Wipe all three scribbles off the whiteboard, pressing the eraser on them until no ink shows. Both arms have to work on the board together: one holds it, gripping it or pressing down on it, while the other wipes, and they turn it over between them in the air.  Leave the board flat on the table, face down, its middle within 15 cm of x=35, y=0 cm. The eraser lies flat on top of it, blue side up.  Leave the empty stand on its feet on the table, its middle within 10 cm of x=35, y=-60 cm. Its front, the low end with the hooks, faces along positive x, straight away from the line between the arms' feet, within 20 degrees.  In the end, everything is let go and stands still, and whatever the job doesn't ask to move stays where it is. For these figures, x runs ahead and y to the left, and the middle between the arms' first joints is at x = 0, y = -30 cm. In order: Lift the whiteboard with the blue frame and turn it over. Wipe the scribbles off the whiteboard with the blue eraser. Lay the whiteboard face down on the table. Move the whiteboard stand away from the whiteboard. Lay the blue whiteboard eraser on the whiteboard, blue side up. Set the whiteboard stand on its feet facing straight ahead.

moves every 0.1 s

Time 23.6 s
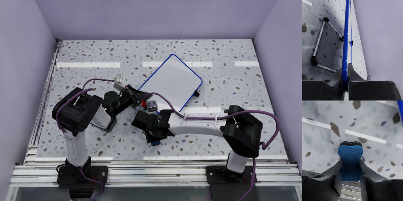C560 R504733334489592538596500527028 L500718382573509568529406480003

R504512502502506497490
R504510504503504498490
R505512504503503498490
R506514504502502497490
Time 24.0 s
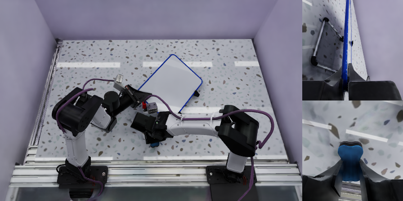C560 R503736334490592538597500524028 L500718382573509568529406480003

R506513504502502497490
R505511504503501497490
R505510504503501498490
R506511504503501497490
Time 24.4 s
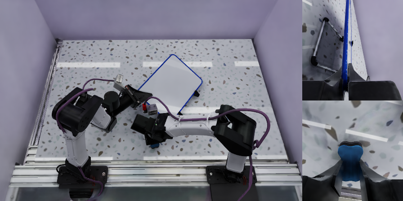C560 R503739333490592538597500524028 L500718382573509568529406480003

R506508504503501497490
R506505504502501497490
R506503504502501497490
R506502504502501497490
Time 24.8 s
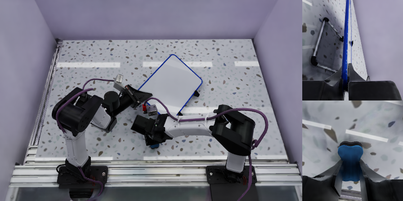C560 R503741334490592538597500524028 L500718382573509568529406480003

R507502504502501497490
R507502504502501497490
R507502503502501497490
R508502503502501497490
R508502503502501497490
R508501503502501497490
